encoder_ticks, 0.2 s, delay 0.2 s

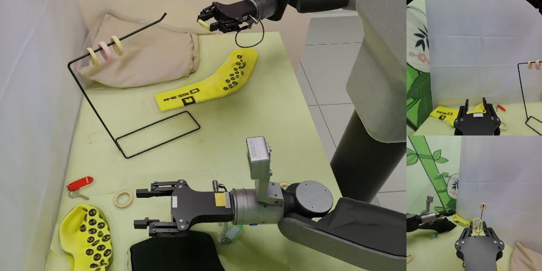R joints -40 23 19 -118 33 -19 45, 344 -192 252, 73 66 18, 65 -75 11, 29. L joints 11 29 31 -103 -15 -16 34, 474 190 162, 100 0 9, 0 -100 0, 44. Camera 394 460 635, -3 -66 -75, -100 7 -1
1593,2312,2262,704,2418,1826,2566,29,2171,2381,2403,872,1872,1865,2436,44

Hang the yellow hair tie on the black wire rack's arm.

1754,2259,2179,760,2439,1763,2541,28,2171,2381,2403,872,1872,1865,2436,45
